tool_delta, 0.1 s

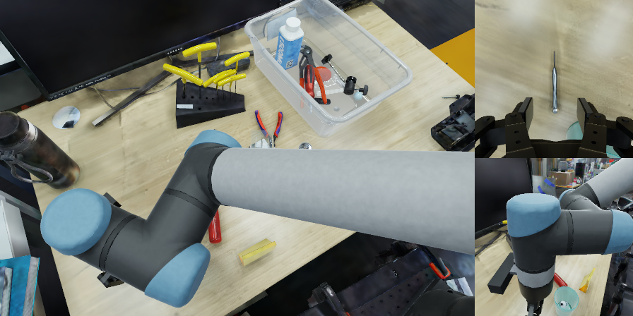R -191 635 98, 0 100 0, 63 0 78, 45. Camera 715, -1 89 46, 100 1 0

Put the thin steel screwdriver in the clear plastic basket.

R501499508500500499501
